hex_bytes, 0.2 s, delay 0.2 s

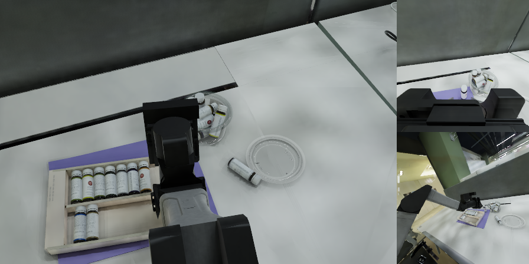R -50 652 484, -12 34 93, 99 0 13, 44. Camera 761, 0 79 61, 100 -1 0

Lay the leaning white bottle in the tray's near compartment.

75480689679C89481E67C
